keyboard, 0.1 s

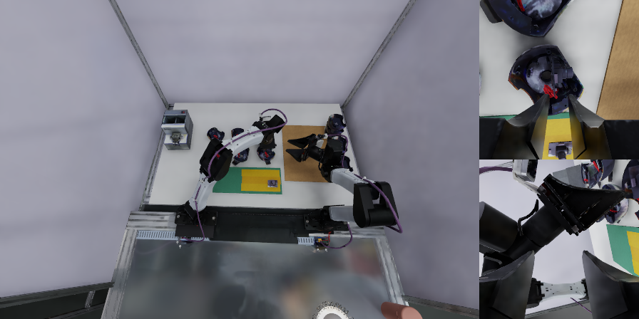R 211 774 484, -72 18 67, 0 97 -25, 55. L 120 880 542, 14 88 45, 99 -17 3, 22. Camera 966, -3 88 47, 100 3 0

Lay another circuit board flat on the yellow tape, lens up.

L> f5 s1 x1
